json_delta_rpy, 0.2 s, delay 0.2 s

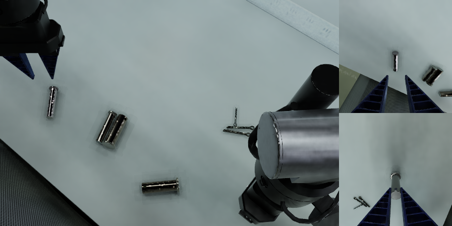R 382 -221 68, 0 0 -100, -100 1 0, 20. L 322 209 90, -7 -10 -99, 62 -78 3, 35. Camera 177 -207 717, 33 27 -91, 63 -78 0

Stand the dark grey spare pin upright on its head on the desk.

{"right": {"position": {"x": 0.2, "y": 0.5, "z": -0.5}, "grip": 0.07}, "left": {"position": {"x": 1.1, "y": 1.2, "z": 0.3}, "rotation": {"roll": 0.3, "pitch": -0.1, "yaw": 0.0}, "grip": 0.32}}
